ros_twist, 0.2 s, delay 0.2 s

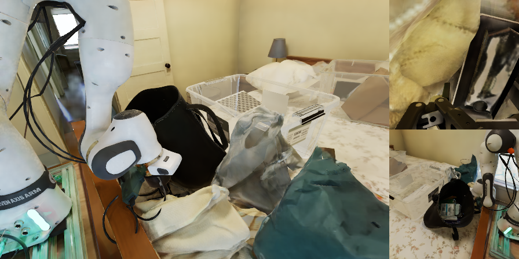R 349 -113 11, 20 -9 -98, 16 98 -6, 73. Camera 193 -550 544, 45 75 -49, 84 -53 -5

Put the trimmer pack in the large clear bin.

twist: {linear: {x: 0.001, y: -0.001, z: 0.001}, angular: {x: 0.00, y: 0.00, z: 0.00}}
gripper: {position: 0.073}
